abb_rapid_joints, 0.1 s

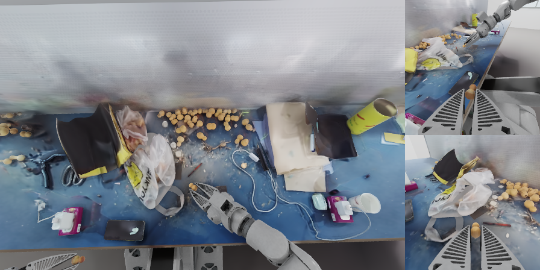R joints -67 -79 -44 -115 60 -14 14, 289 -145 56, 55 62 -56, 75 -67 -1, 21. L joints 145 58 -46 -122 -38 11 -59, 78 236 121, 33 -75 -57, -91 -40 0, 21. Base. Camera 174 -167 786, 43 -2 -90, -4 -100 0
T_ROB_R: MoveAbsJ [-67.3,-78.7,-43.7,-114.9,60.5,-14.4,13.5], vmax, fine, tool0;
T_ROB_R: g_MoveTo 21.4;
T_ROB_L: MoveAbsJ [145.4,58.4,-46.0,-122.2,-37.5,11.1,-59.4], vmax, fine, tool0;
T_ROB_L: g_MoveTo 21.3;
Set_base [0.0,0.0,0.0];

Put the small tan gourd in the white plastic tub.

T_ROB_R: MoveAbsJ [-68.3,-78.6,-41.4,-115.2,60.4,-15.3,13.5], vmax, fine, tool0;
T_ROB_R: g_MoveTo 20.1;
T_ROB_L: g_MoveTo 19.9;
Set_base [-0.2,-0.2,0.0];
